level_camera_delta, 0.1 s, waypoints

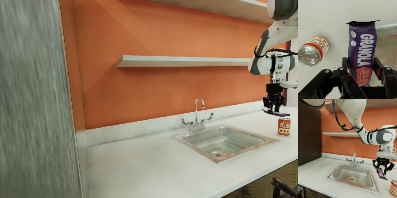R 706 215 820, 2 100 1, -96 2 -28, 44. Camera 374, -1 12 99, 100 6 0

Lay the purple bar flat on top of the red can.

R535503525499508503460
